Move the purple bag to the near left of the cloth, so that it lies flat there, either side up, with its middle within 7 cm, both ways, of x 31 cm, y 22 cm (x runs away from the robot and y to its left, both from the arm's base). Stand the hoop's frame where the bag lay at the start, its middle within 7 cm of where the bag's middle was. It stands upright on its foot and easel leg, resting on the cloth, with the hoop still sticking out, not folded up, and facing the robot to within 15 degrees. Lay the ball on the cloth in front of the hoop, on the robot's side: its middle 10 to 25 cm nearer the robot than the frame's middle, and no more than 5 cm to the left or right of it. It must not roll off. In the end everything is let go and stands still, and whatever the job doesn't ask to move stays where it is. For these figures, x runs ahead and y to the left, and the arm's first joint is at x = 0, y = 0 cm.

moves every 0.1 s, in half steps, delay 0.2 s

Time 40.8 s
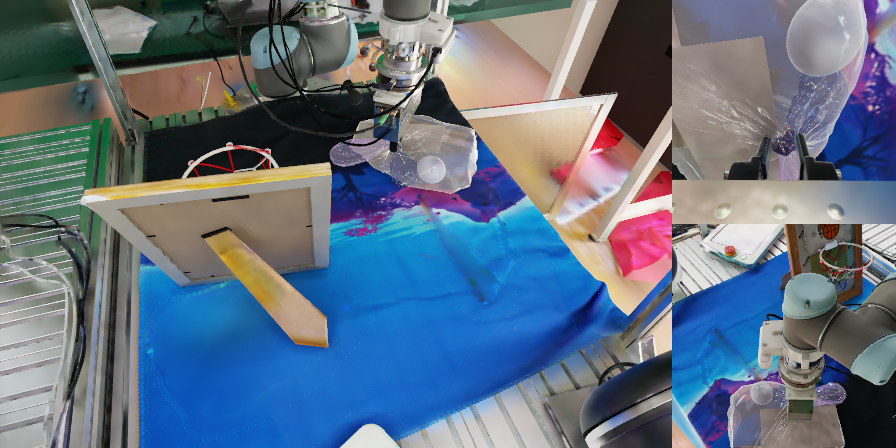C549 R525658441500600499542500591021

hold
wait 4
R499500498500500500540
R499500498500500500540
R500500500500500500540
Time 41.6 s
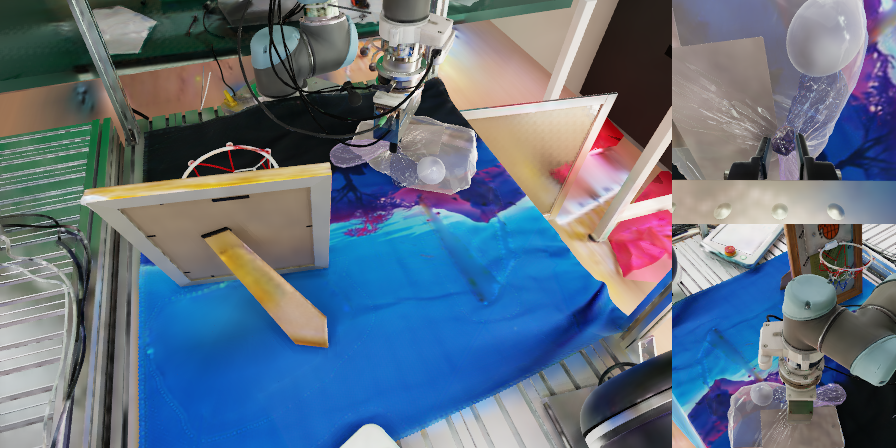C549 R525658441501600500542500591028

R500500500500500500540
R500500500500500500531
R500500500500500500516
hold
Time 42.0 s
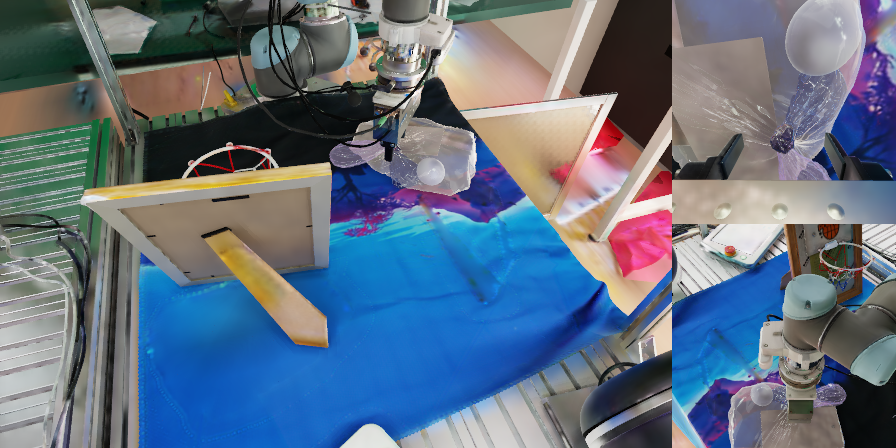C549 R525658441501600500542500591091

hold
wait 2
R474468492500510500500
R449436486497522500500
R429410478496530498500
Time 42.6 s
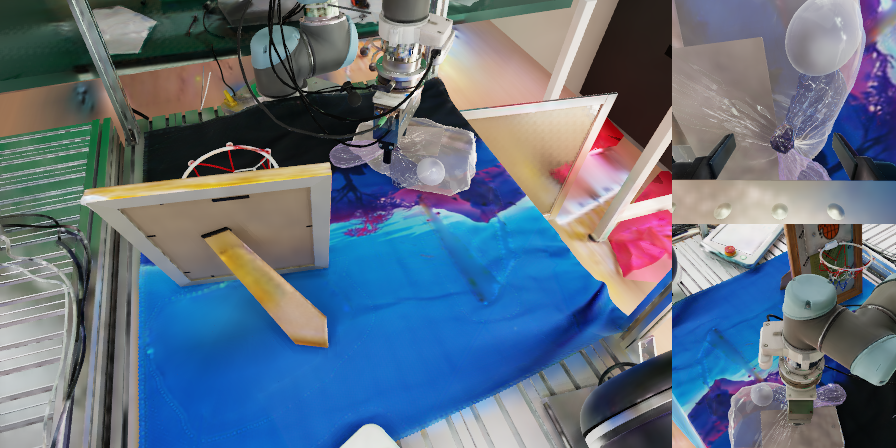C549 R523656440500600500545500589093

R429410478495528496500
R428410477496528498500
R429410478496528498500
R429410478496530498500
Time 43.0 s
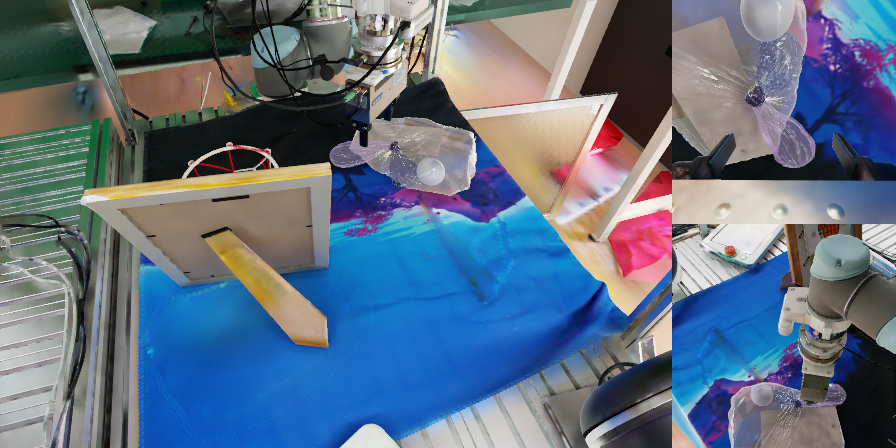C549 R511641437502600497559501581093

R427412480496528498500
R429412478496528498500
R427412480496528498500
R455442486496518498500
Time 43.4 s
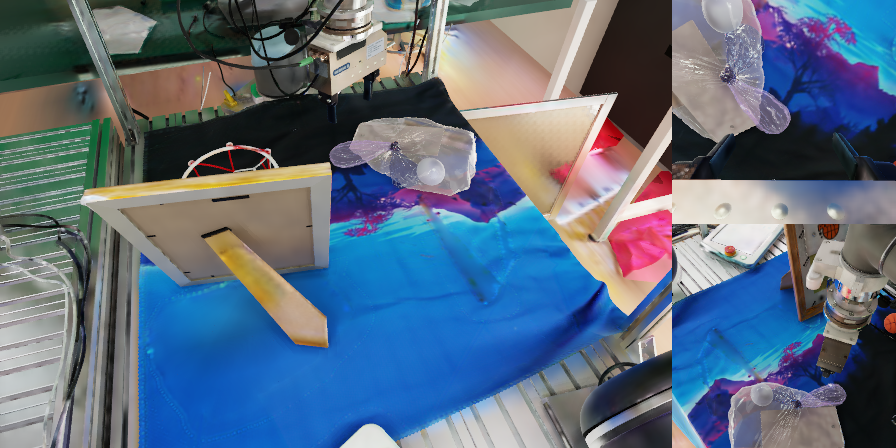C549 R498625433502600495572502569093

R481474494499508498500
hold
hold
hold
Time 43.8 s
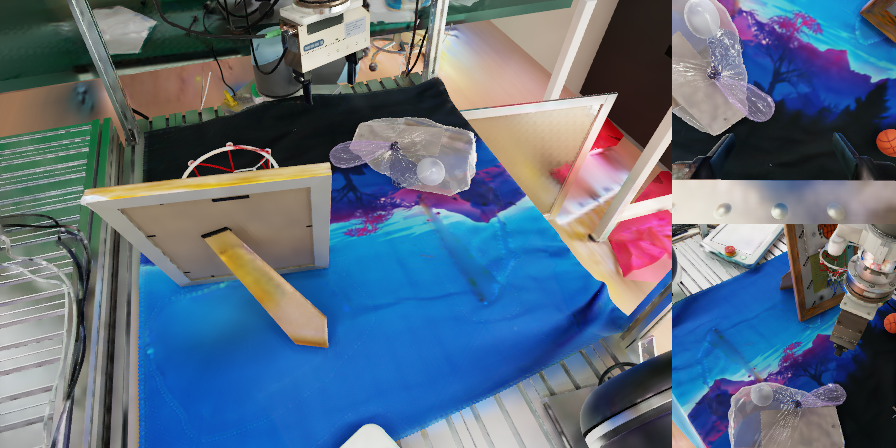C549 R493618432503600493578502563093

hold
R491504492500502500500
R468518471499512498500
R434540445498524497500
R398562427496536495500
R363576421496544495500
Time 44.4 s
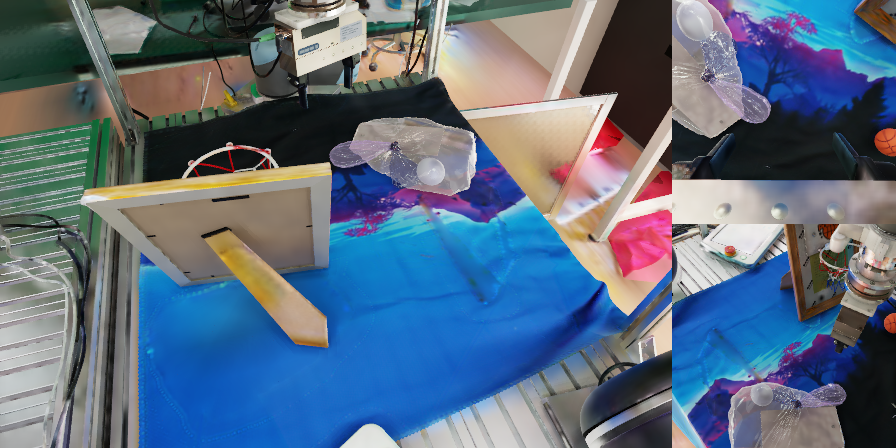C549 R485622425503600492584502555093

R338584427494550495500
R320588443494552495500
R314588465492550496500
R321582485495548496500
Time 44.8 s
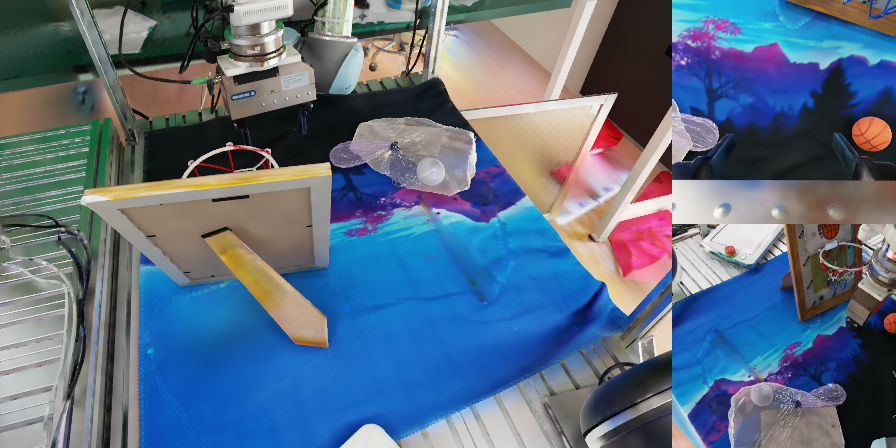C549 R460635413503599487595501531093

R344572502496542498500
R380556513496534498500
R425536514497520500500
R468516507497508500500
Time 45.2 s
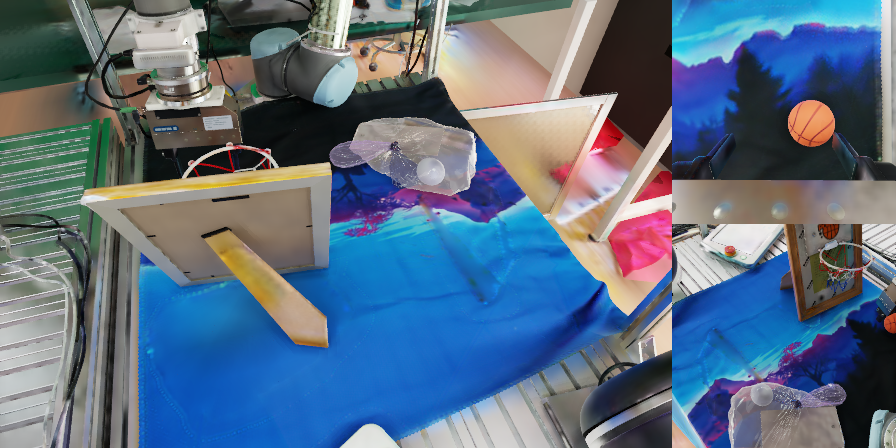C549 R430648412500599484600500503093

R494506502
hold
hold
hold
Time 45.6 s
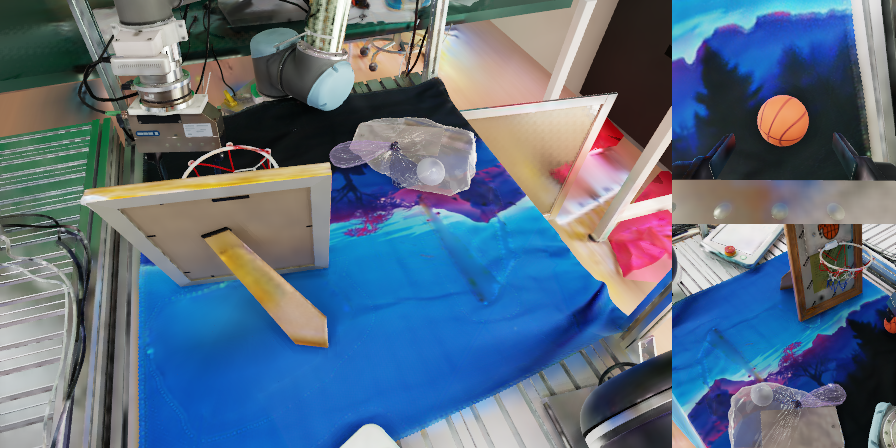C549 R426650413500598482600500500093

hold
R499512498
R500520497
R499526496
R502522496
R502522496
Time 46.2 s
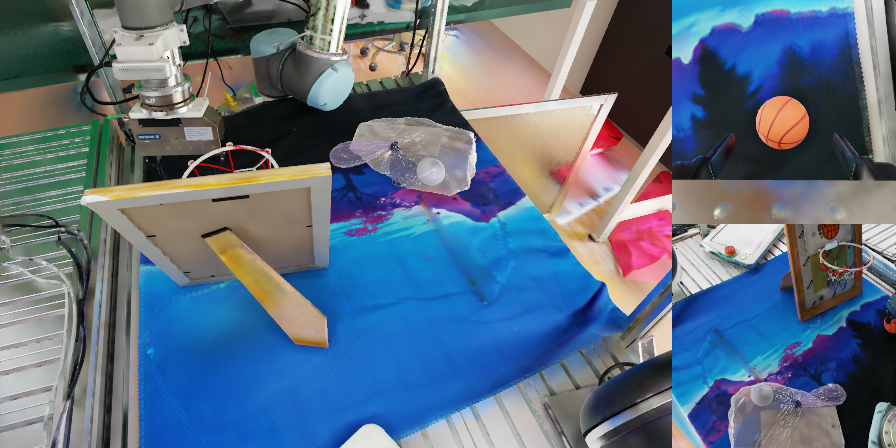C549 R426653413500598482600500500093

R502520496
R500520497
R500518497
R502516499
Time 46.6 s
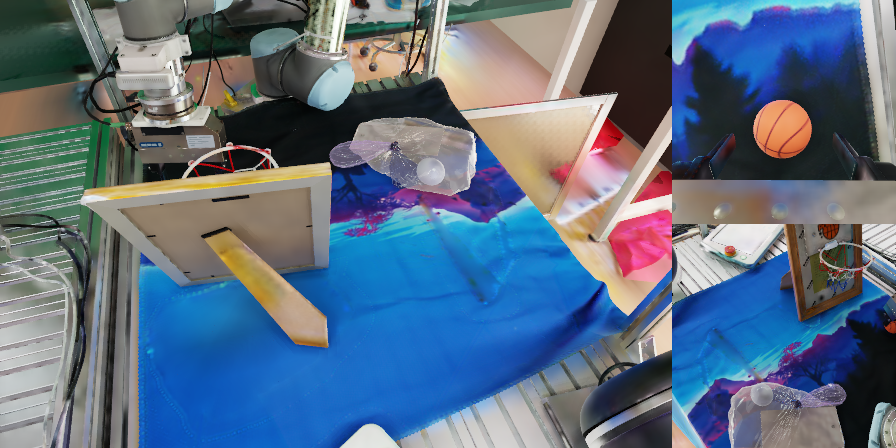C549 R426656412500598482600500500093

R502514499
R502510499
R502510499
R502510499
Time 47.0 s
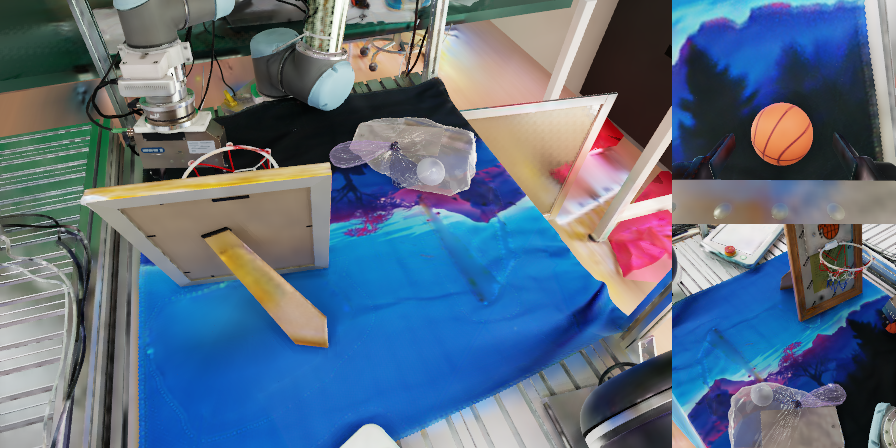C549 R426659412500598482600500500093

R502512499
R502510499
R502508499
R502508499
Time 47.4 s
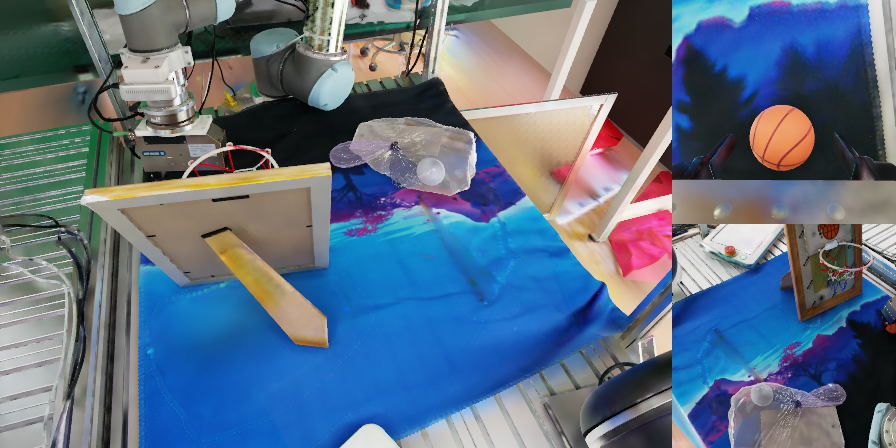C549 R426660411500598482600500500093

R502508499
R500508500502502499500
R500506500
R500506500
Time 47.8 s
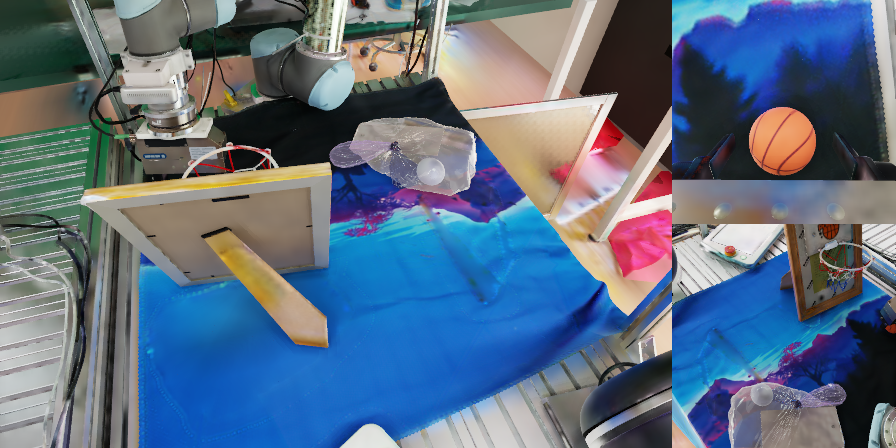C549 R426662411500598482600500499093

R500504500
R500506500
R502508499
R502508499
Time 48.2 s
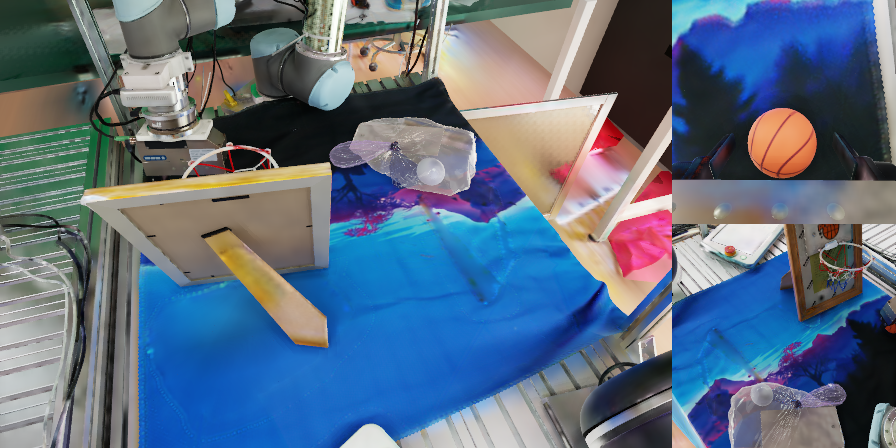C549 R426662411500598482600499499093

R502506499
R500506500
R500504500
hold
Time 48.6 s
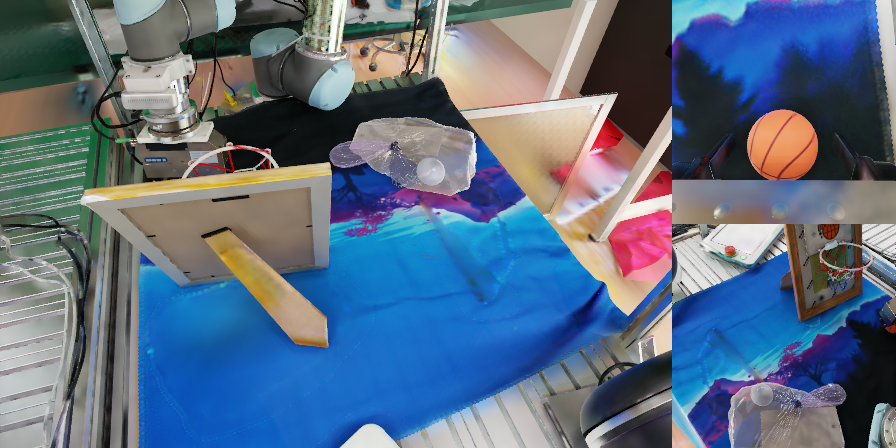C549 R426663411500598482600499499093

hold
hold
R501502502501500502460
R501502502500500500460
R500500500500500500460
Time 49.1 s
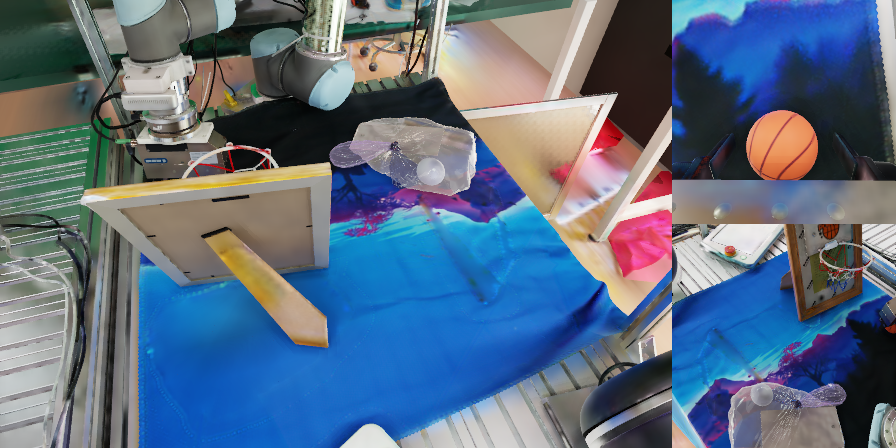C549 R426664411500599483600500499070

R500500500500500500460
R500500500500500500460
R500500500500500500460
R524466489
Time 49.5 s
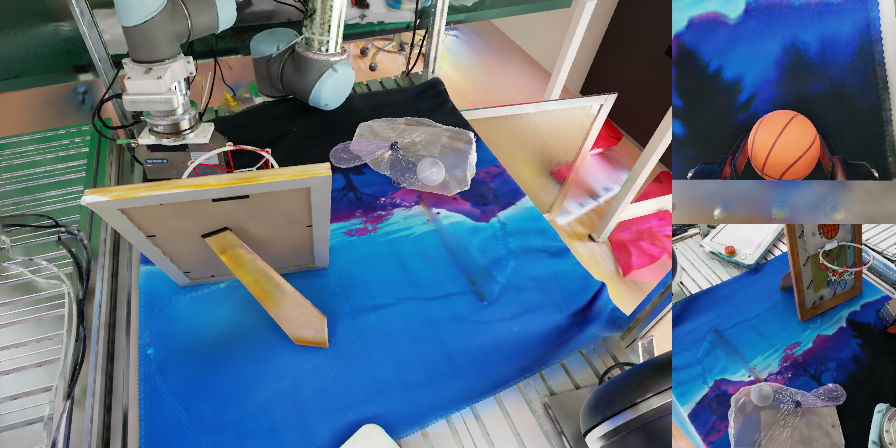C549 R426664411500599483600500499062

R552434479
R570408470
R570410470
R543442480
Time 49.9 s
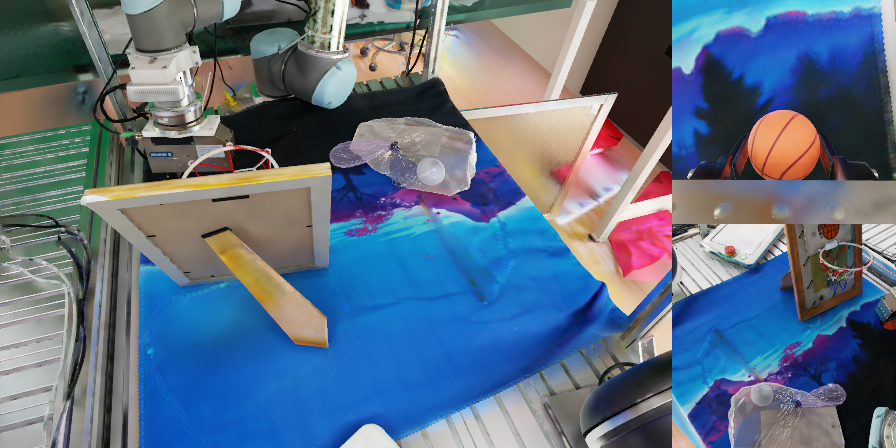C549 R433655408501599483600499499062

R518474491
hold
hold
R516516491497490500490
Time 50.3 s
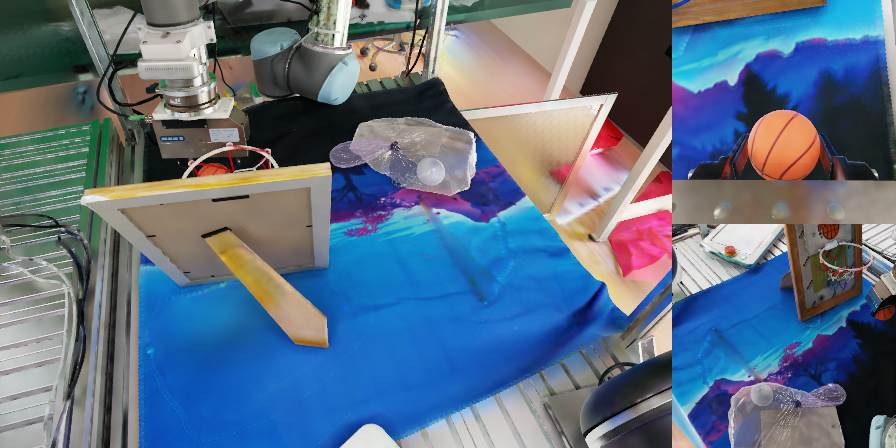C549 R439648406500599483600499499062

R554548472490470500490
R593576458483450498490
R592570466484454499490
R551538484492474499490
R515512496497494500490
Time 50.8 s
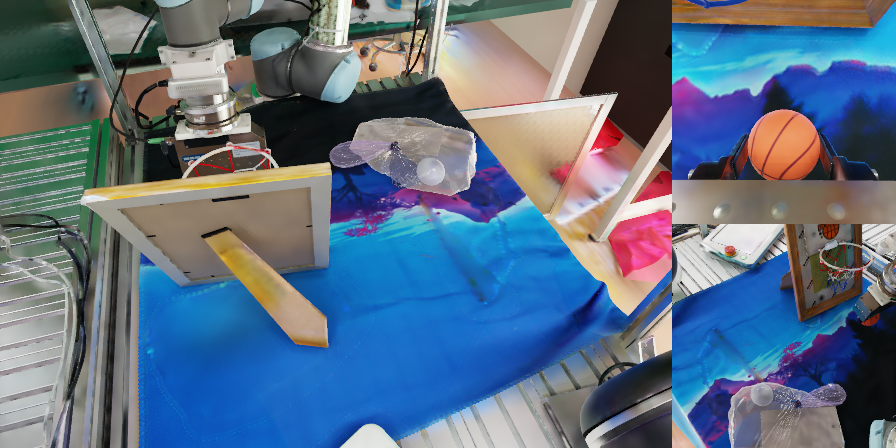C549 R451658400506597476597500523062

hold
hold
hold
hold
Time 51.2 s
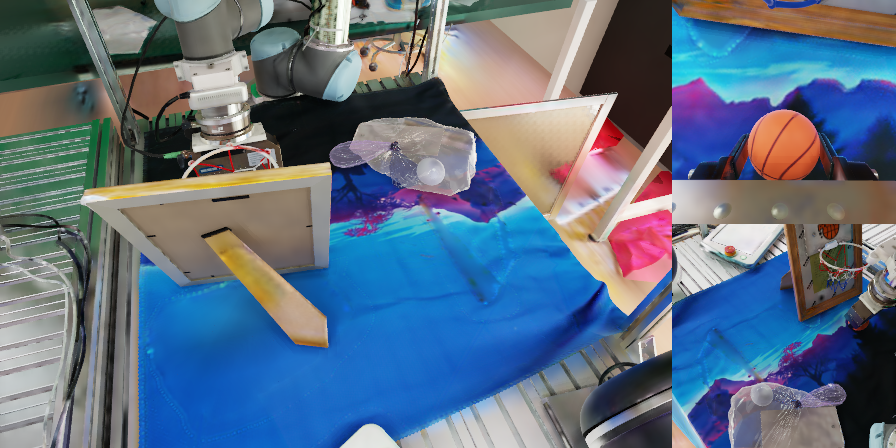C549 R453659399507597475597500525062

R500502500
R500504500
R500506500
R500506500
R500506500
R500506500
R500506500
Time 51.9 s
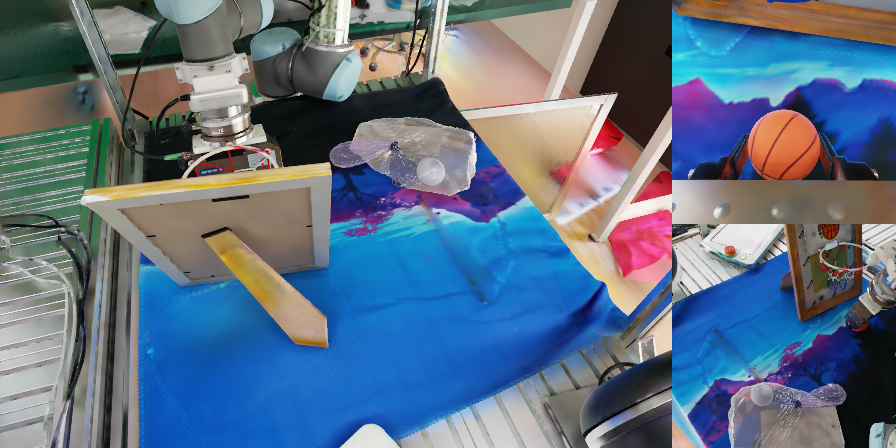C549 R453660399507597475597500525062

R500504500
R500504500
R500504500
R500506500
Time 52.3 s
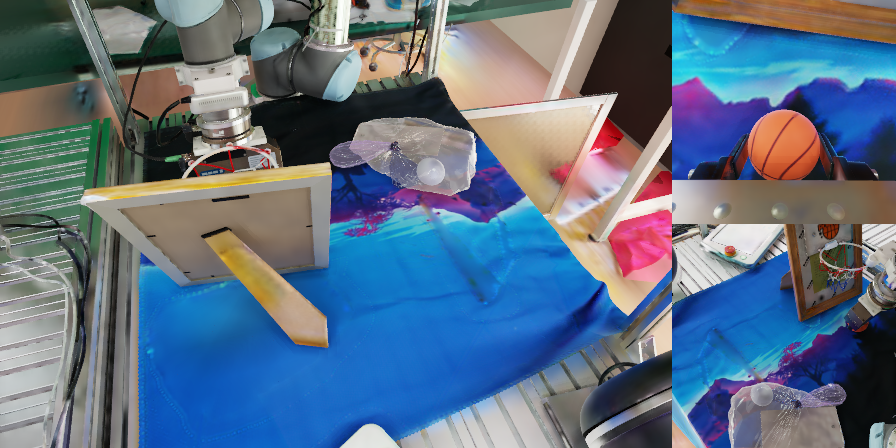C549 R453661399507597475597500525062

R500506500
R501506502
R501506502502498499490
R500506500
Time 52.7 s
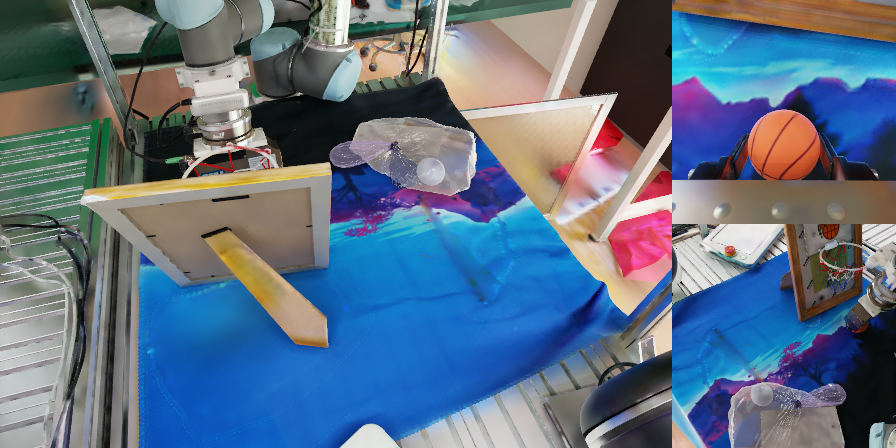C549 R453662399507597475597500525062

R500504500
hold
hold
hold
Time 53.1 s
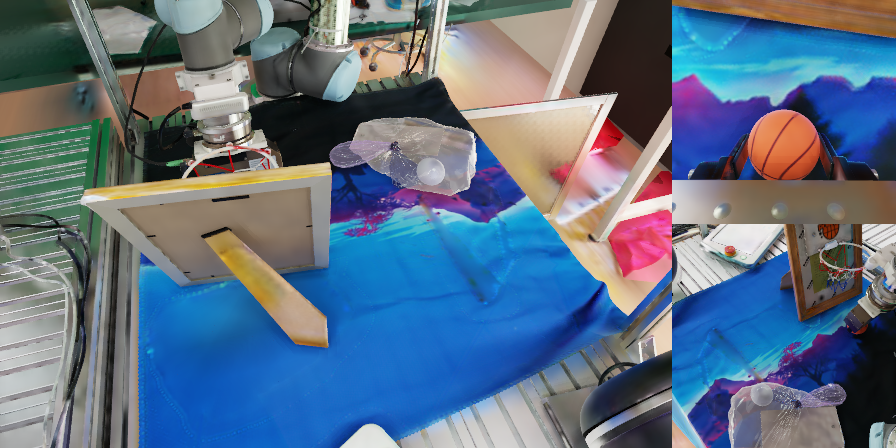C549 R453663400508597476597499526062

hold
R499498498498500501533
R499498498498500501533
R500500500501500502527
R500502503501500502507
hold
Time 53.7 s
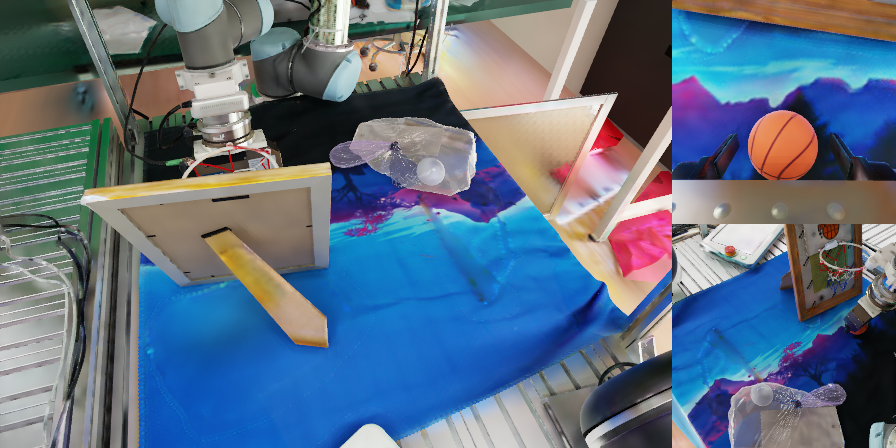C549 R453663399507597475597500526093

hold
hold
R496466515
R493430530
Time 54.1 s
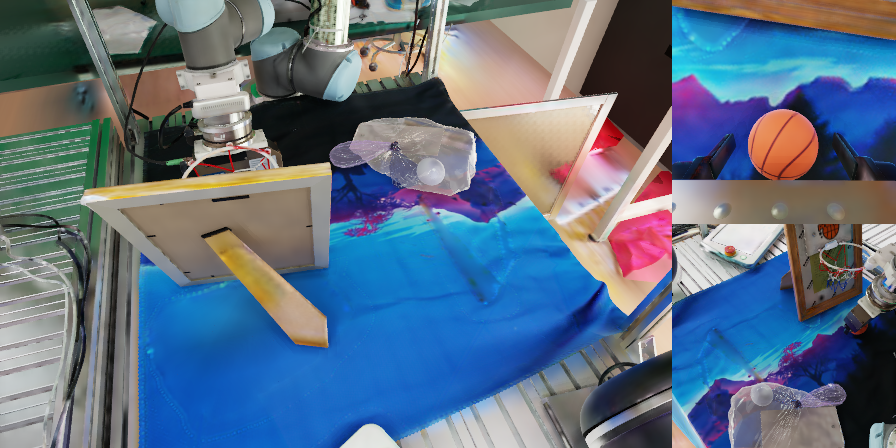C549 R453663400507597475597500526093

R487400540
R487400540
R487400540
R488400541
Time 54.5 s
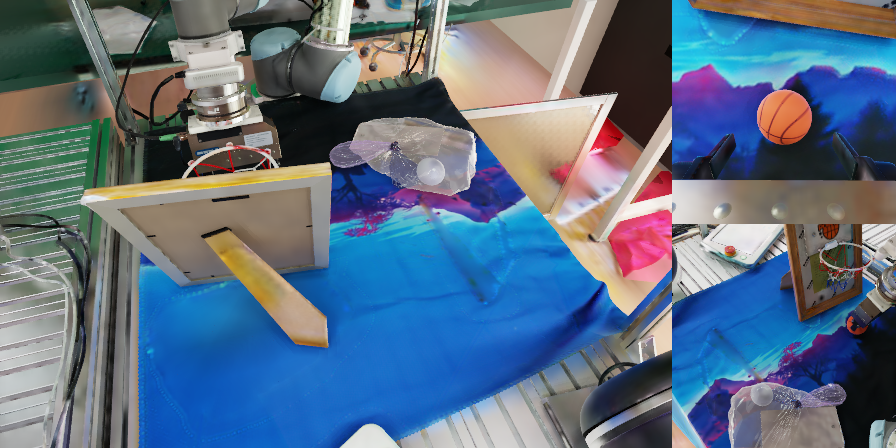C549 R452649406507597476597500526093

R492438526
R496474511
hold
hold
